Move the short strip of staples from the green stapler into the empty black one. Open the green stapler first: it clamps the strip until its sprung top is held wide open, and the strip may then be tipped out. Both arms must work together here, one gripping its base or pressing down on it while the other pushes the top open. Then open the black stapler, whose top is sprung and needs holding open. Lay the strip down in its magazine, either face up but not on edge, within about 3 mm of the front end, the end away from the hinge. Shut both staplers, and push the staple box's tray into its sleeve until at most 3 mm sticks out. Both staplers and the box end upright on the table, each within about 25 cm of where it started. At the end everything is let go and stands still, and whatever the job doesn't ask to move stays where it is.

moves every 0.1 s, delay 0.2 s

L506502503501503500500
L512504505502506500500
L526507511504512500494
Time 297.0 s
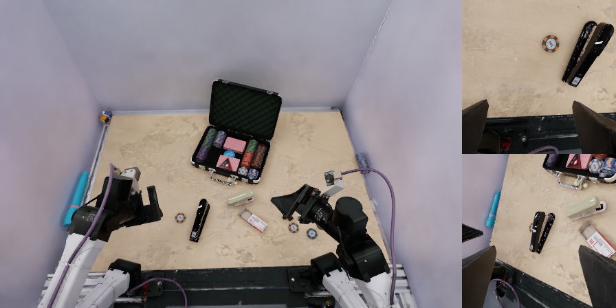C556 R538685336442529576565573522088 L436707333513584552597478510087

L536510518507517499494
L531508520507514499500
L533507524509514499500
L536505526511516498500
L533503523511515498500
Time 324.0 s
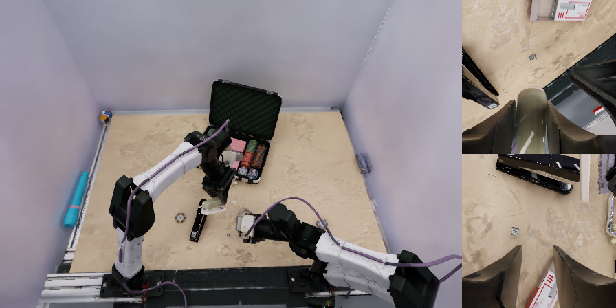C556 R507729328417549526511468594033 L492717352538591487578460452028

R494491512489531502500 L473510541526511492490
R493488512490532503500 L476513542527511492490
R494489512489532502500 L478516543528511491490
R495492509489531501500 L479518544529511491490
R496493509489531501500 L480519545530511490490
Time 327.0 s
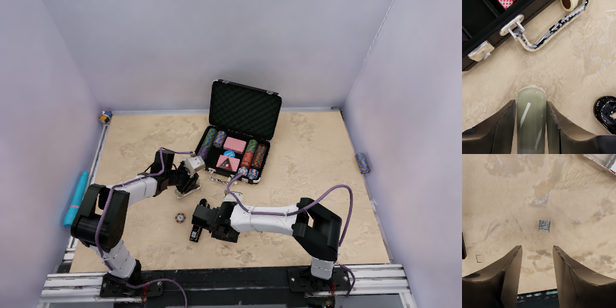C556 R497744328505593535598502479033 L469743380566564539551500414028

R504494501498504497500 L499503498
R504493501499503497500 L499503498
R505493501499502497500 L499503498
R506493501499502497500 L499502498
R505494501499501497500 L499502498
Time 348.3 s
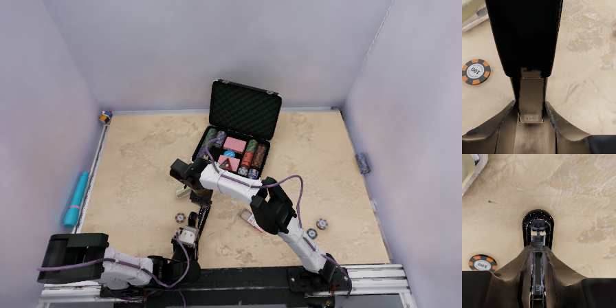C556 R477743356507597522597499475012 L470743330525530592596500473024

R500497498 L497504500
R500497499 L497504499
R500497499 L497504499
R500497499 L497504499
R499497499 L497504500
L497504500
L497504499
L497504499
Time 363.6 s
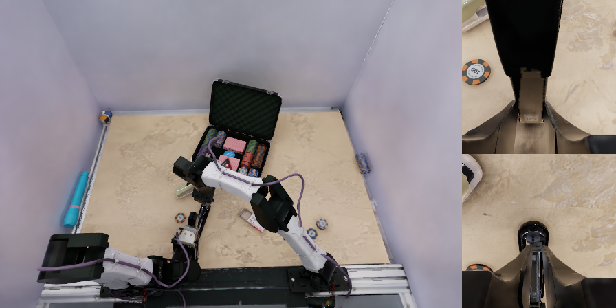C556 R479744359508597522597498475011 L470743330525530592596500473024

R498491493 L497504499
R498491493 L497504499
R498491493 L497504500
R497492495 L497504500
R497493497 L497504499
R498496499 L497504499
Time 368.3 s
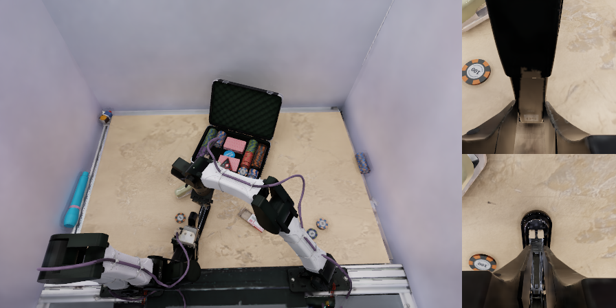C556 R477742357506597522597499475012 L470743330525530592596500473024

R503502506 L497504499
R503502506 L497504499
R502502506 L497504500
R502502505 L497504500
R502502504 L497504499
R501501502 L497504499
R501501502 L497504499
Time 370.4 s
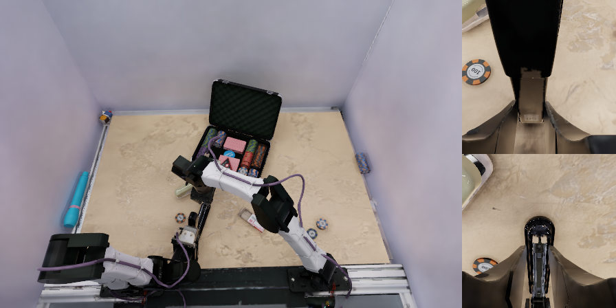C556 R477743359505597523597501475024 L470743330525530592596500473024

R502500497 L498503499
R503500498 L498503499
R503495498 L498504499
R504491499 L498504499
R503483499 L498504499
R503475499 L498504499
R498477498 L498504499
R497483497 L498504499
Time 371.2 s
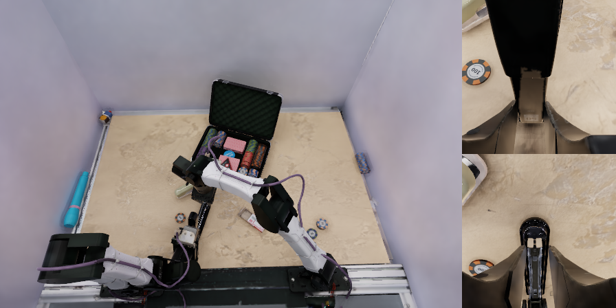C556 R478741359508597523597498475025 L470743330525530592596500473024

R498490496 L498504499
R497492496498500503500 L498504499
R495492497498500503500 L497504499
R494492497499500504500 L498504499
R494492497499500504500 L498504499
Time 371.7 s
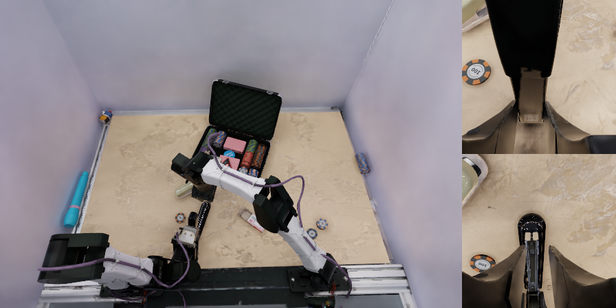C556 R479739359510597524597497475025 L470743330525530592596500473024

R495493497499500503500 L498503499
R495494497499500503500 L498504499
R495494498499500503500 L498504499
R496495498 L498504499
R498496499 L498504499
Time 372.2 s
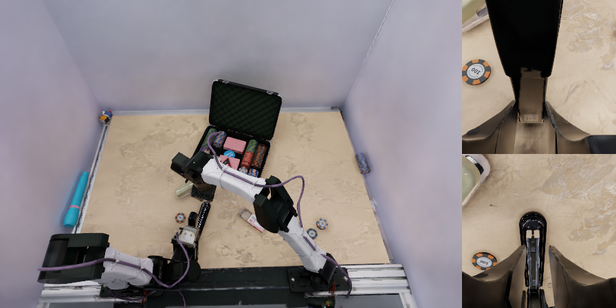C556 R478738359508597523597498475025 L470743330525530592596500473024

R499497499 L498504499
R500497500 L498504499
R500497500 L498504499
R500498500 L498504499
R500498500 L498504499
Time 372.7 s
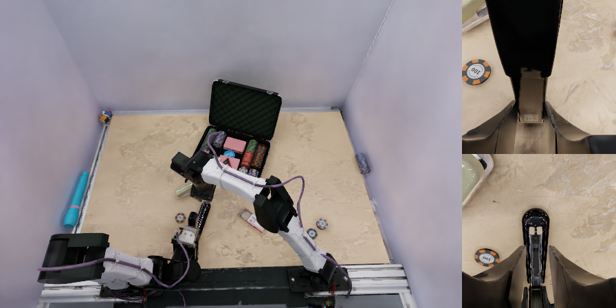C556 R478737358507597522597499475025 L470743330525530592596500473024

R500498500 L498504499
R500498500 L498504499
R500498500 L498504499
R500498500 L498504499
R500498500 L498504499
L498504499
L498504499
L498504499
L498504499
L498504499
R502494500 L498504499
R504486499 L498504499
R518485496 L498504499
R531484494 L498504499
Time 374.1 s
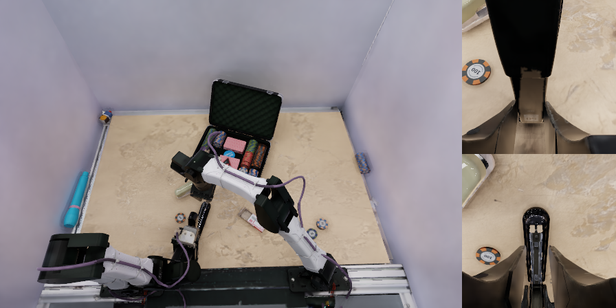C556 R478736358507597522597499475025 L470743330525530592596500473024

R540487492 L498504499
R543492494 L498504499
R542499499 L498504499
R541505499 L498504499
R541505497 L498504500498500502490
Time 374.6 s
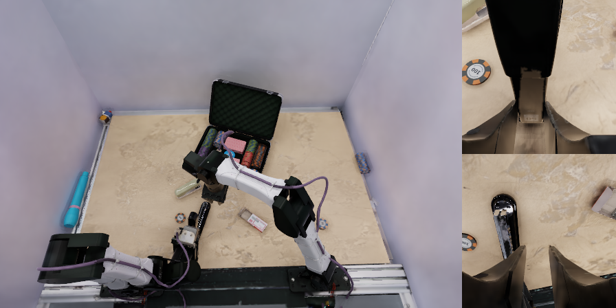C556 R492729353507597522597499474025 L470743330525530592596500473024

R541503496 L498504500496500502490
R540503496 L498504500495500503490
R541502495 L499504500491501504490
R542503495499498501500 L500504500488501505490
R541505494 L501504501486501505490
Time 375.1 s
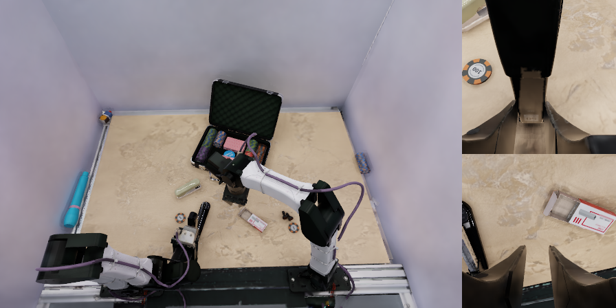C556 R511727350507597523596499473025 L469743330525533591596500473024

R543505493 L501505500484501506490
R542504493498498499500 L501505500482501507490
R541505492498497499500 L501505499482501507490
R542505492498497499500 L501505499481502506490
R544506491497497499500 L500505498481502506490
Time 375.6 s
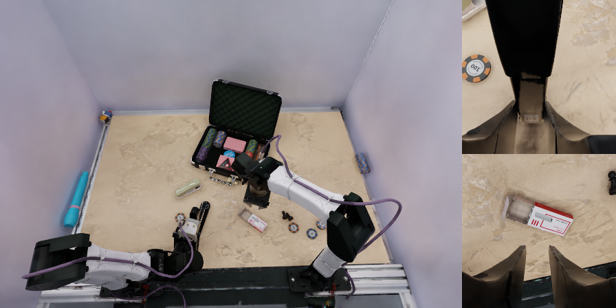C556 R527725347506597524596501471025 L469744331522549584597501474024

R543506491497497499500 L500505498481502506490
R543506491497496499500 L500505497480502507490
R543506489497495499500 L500505497480502507490
R542506488496495498500 L500504497481503506490
R543506488496495498500 L501503497481503506490
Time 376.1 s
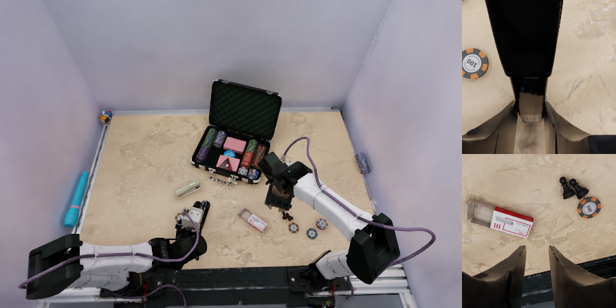C556 R545723345506596526595502470025 L470745332519566573597500475024

R544506487495495498500 L500504496481503506490
R544508486494495498500 L500504496481503506490
R544507485493494498500 L500503496482503506490
R543507484493493499500 L500504496481503506490
R541507484493493499500 L500503497482503506490
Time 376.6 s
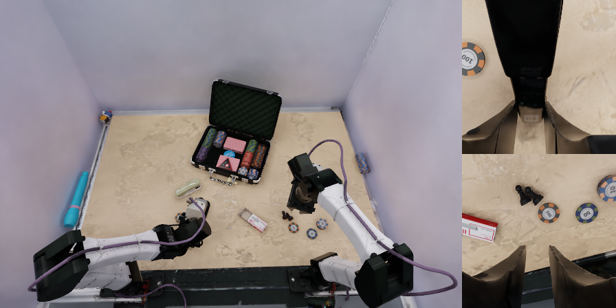C556 R562721342507596527595502468025 L470745332514580558597501475024

R527508487493493500500 L500503497479503506490
R512509491494492500500 L500503497478503506490
R501511495494492501500 L500503497477503506490
R499511496494494501500 L500503497479503505490
R499511497494496501500 L500502497482503504490
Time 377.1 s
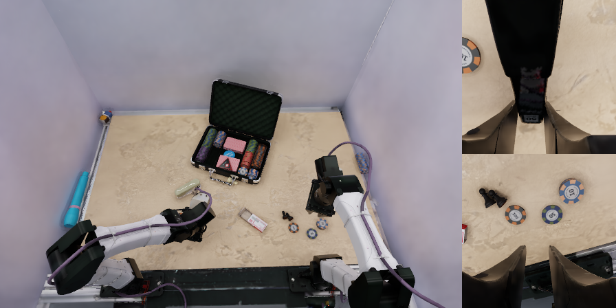C556 R571720340508596527595501470025 L470746332508592539597502475024

R499510497495497501500 L500501497484503504490
R499510497495498501500 L500501498487503503490
R499507498496499500500 L500500499490502502490
R500503501 L500500499493502501490
L501500500496502500490
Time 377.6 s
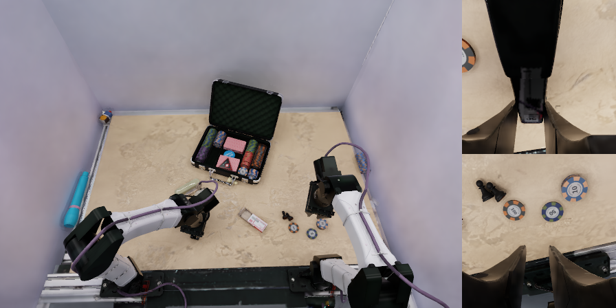C556 R570723338506597522597500474025 L470747332504598521597502474024

R500499502 L501500500497502500490
R500499502
R500499502
R500499502
R501499502 L501499501499501500523
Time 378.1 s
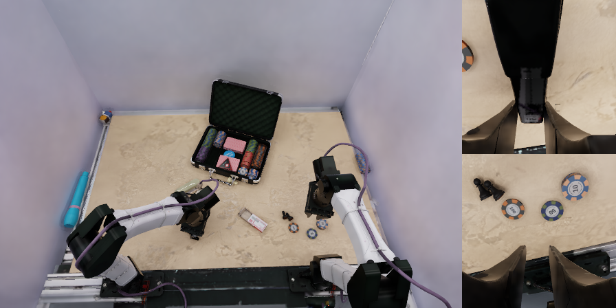C556 R570723338506598521597500474025 L470747332504598520596502473024

R501499502 L501499501499501500523
R501499502 L501499502499501500522
R500499502 L504496506
L507494508502501496500
L507494509503500496500
L507494509503499496500
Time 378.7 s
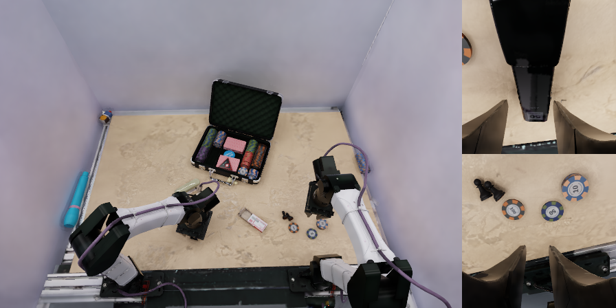C556 R570723338506598521597500474025 L468749329501599515596503472045

L508485508503499496500
L508476508503500496500
L508462507503500497506
L504452503502501498506
L501449500500501500505
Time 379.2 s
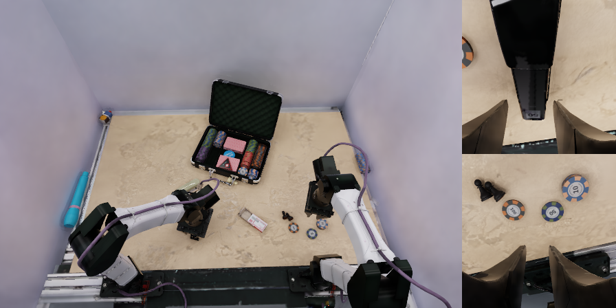C556 R570723338506598521597500474025 L470744332504598517596501472046

L506453499499503500510
L513458500497505501509
L519464500497507501507
L526474503496509501509
L532484502495511502509
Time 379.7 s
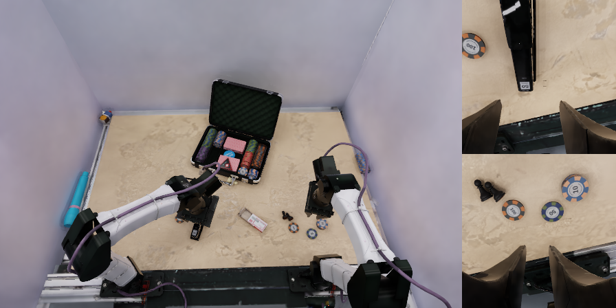C556 R570723338506598521596500474025 L476725337509597521595497470059

L536489502495512501507
L526493499496509501500
L528496500496509500509
L531498502497510500509
L542499506497512499506
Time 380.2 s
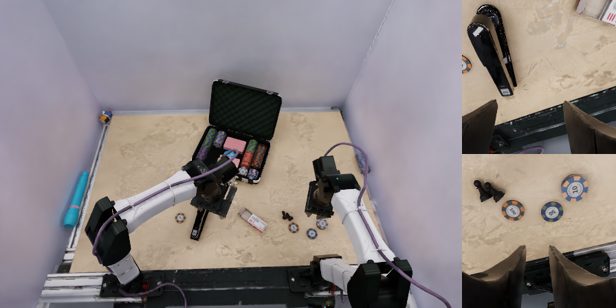C556 R570723338506598521596499474025 L488720341512598517592495461070

L533502502497510499500
L531508501497510499509
L531511501497510499509
L541513506498512498507
L534512503498510498500
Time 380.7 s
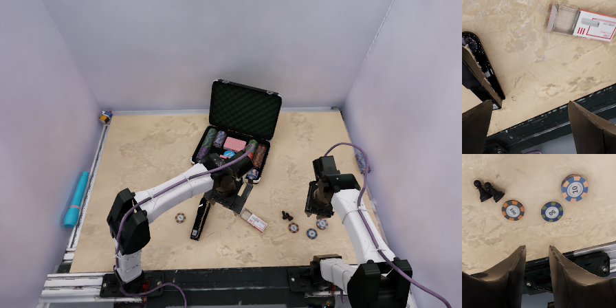C556 R570723339506597521596500474025 L500721345516598513587493452084

L533516501498510498500
L533517502498510498500
L539517505499510496500
L533523502499509497500
L521526497498507498500
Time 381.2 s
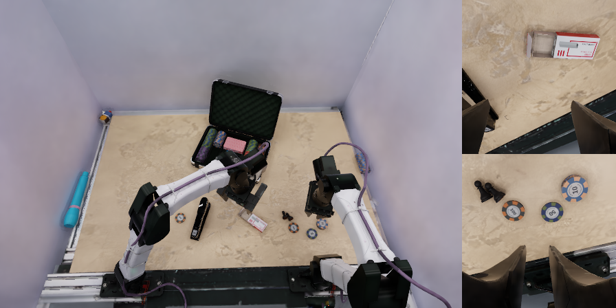C556 R570723339506597522596500473025 L513727350519598510581490443084

L515523496499505498500
L513517497500504497500
L510520495500503498500
L508522494499503499500
L507522494
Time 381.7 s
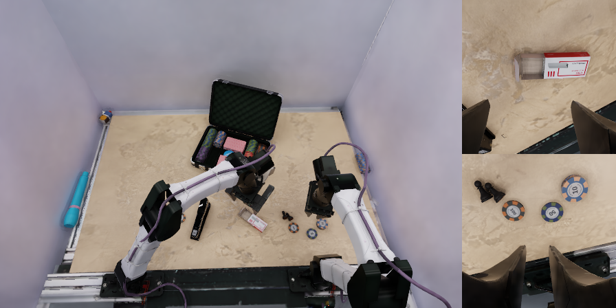C556 R570723339506597522596500473025 L516732351521597509579488440084

L507520494
L507519494
L506519494
L506518494
L506515494
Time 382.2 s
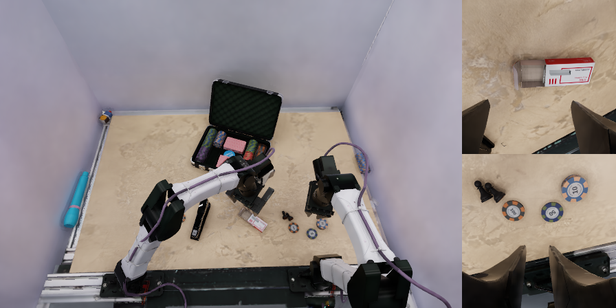C556 R570723339506597522596500473025 L516736351521597508578488439084

L505513493
L505511493
L504511493
L504511493
L504511492
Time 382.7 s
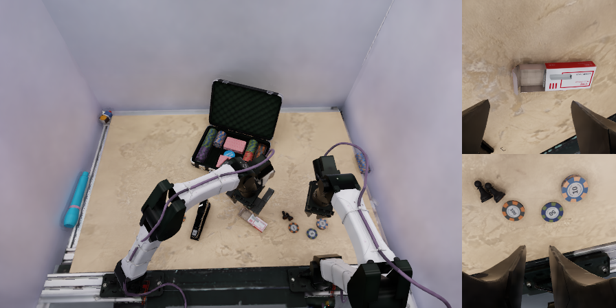C556 R570723339506597522596500473025 L517738351522597509578488439084

L504509493
L503506494
L502502497
hold
L500499502
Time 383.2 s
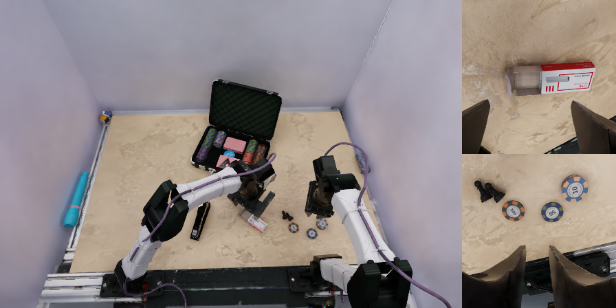C556 R570723339506597522596500473025 L518741349522597507577487438084

L499499501
L499498501
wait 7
L502506498
L505514496
L505519496
L506521497
L506520498
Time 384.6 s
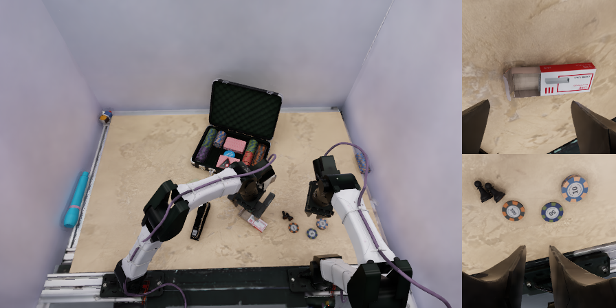C556 R570723339506597522596500473025 L518743349522597507577487438084

L506519498
L505516498
L505513498
L505511498
L505510498
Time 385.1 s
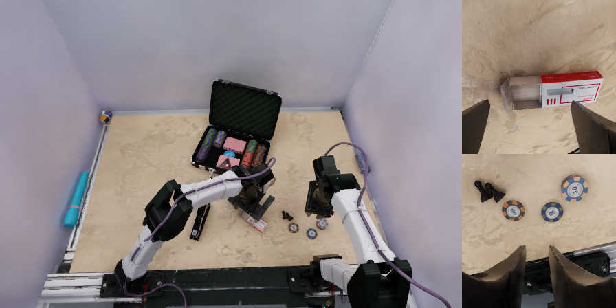C556 R570723339506597522596500473025 L518747349522597507577487437084

L505510496
L506510495
L507509494500499501490
L508509493500499501490
L508509494500499501486
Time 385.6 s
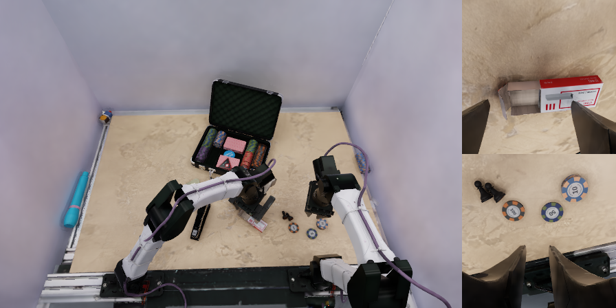C556 R570723339506597522596500473025 L519748349522597507577487437083

L509507495500499500492
L509506496500499500488
L508506496500498501492
L509506496501498501488
L508506496501499501493
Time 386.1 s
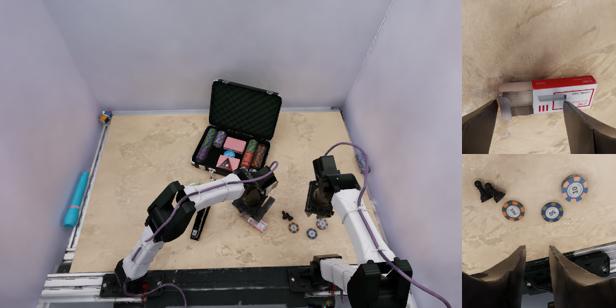C556 R570723339506597522596500473025 L521748347523597506576486437063

L509506496501499501488
L509506496500499501493
L509506495500499501488
L508506496500499502492
L508506495500498502488
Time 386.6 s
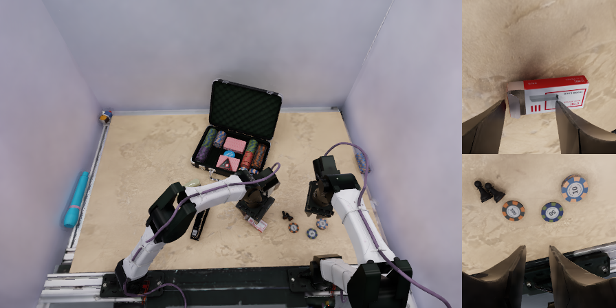C556 R570723339506597522596500473025 L522748346524597506576486437049

L507506496501498502492
L508506495501498502488
L507506496501498502492
L506506497501499502495
L504507498
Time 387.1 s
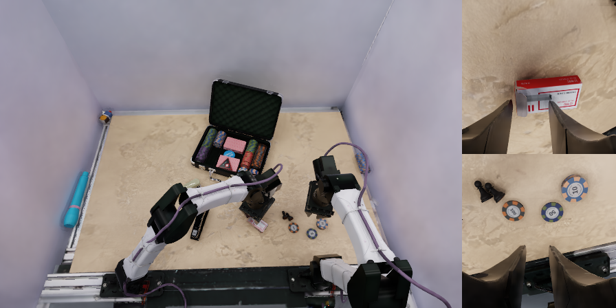C556 R570723339506597522596500473025 L524748345524597506576485437032

L504506498
L504507498
L500500500500500500500
hold
hold
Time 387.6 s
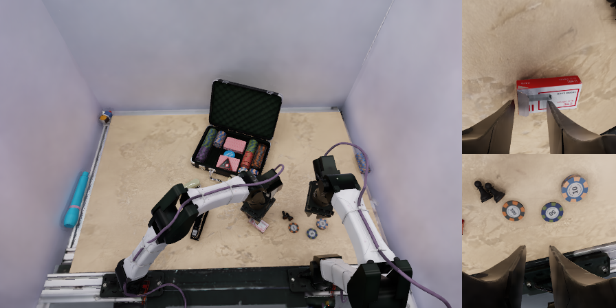C556 R570723339506597522596500473025 L525748344523597506576486437031

hold
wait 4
L499496501500500500511
L499491500500500500511
L499479500501500500509
L499467499
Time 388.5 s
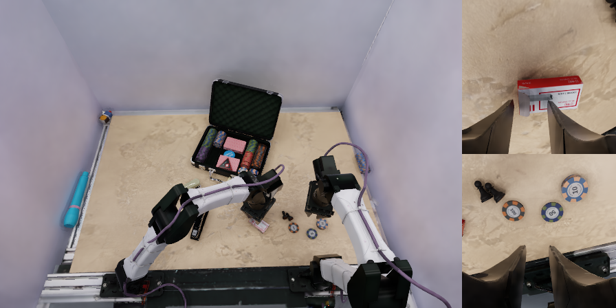C556 R570723339506597522596500473025 L525748345523597507577486437040

L496455494505499502500
L495444490510499502500
L491440484515498503500
L488436481519498503500
L489447488515497501500
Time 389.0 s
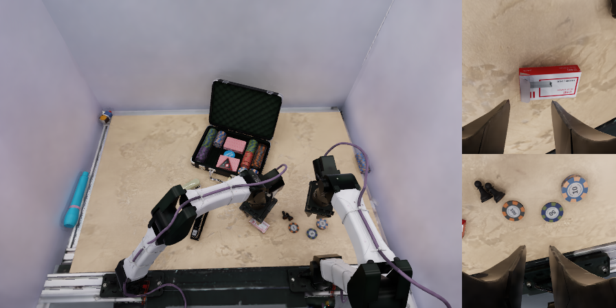C556 R570723339506597522596500473025 L524741341519598510576492436041

L488465496510496501500
L487483503505496502500
L487493505503496504500
L489493505502497503500
L491491505502497502500
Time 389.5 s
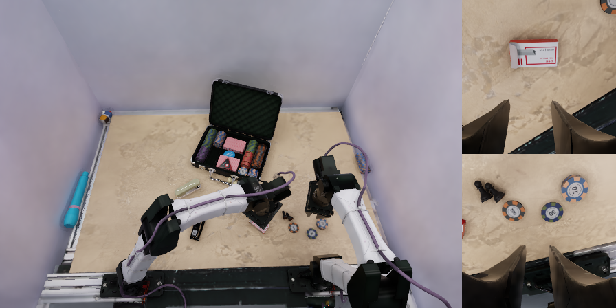C556 R570723339506597522596500473025 L524730337519596521576499435041

L493491504502498501500
L496490504
L499490504
L501491503
L502492503
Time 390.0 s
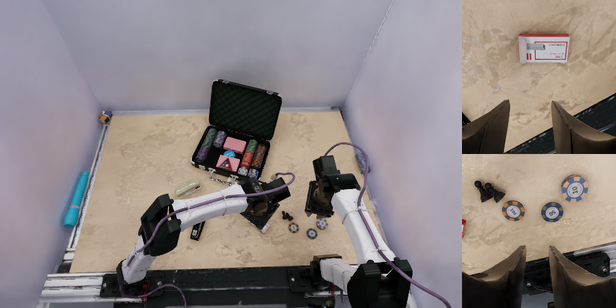C556 R570723339506597522596500473025 L521730337516596523577502436041

L503494502
L504496501
L504498501
L503499500
hold
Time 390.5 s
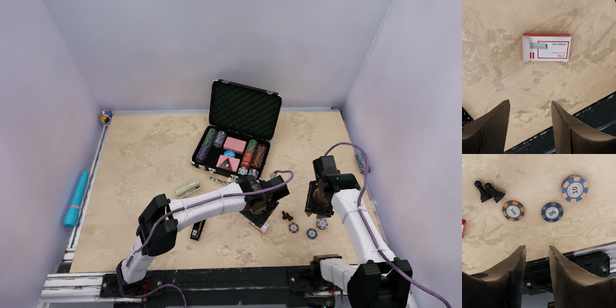C556 R570723339506597522596500473025 L521727338517596524577502437041

L501502499
L500502499
L501502499
L500502499
L500502499
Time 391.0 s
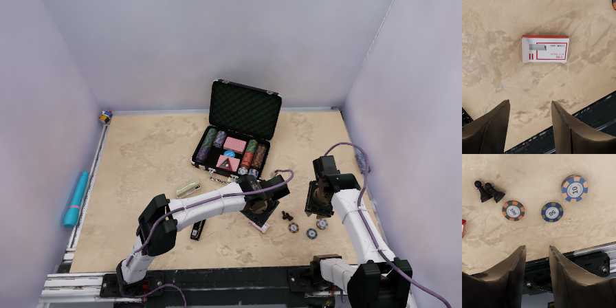C556 R570723339506597522596500473025 L521727338518595524577501437041

L500502499
L500502499
L500502499
L500502500
L500502500
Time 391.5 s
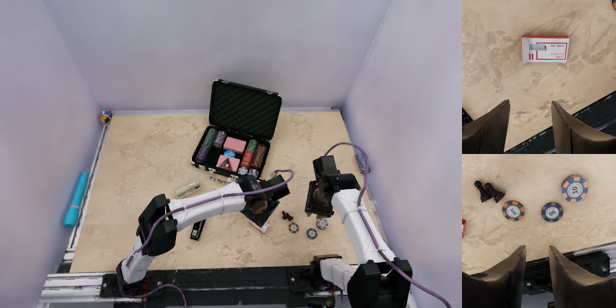C556 R570723339506597522596500473025 L521727338518595524577501437041

L500502499
L500502500
L500502500
L500502500
L500502499
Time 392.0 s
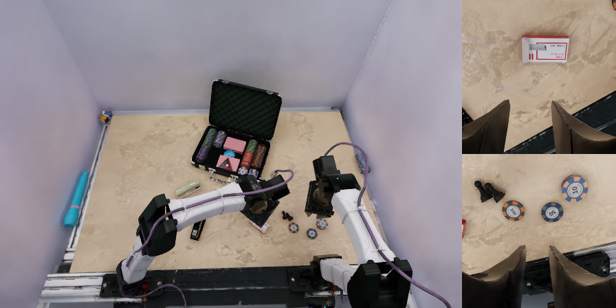C556 R570723339506597522596500473025 L521727338518595524577501437041

L500502500
L500502500
L500502500
done
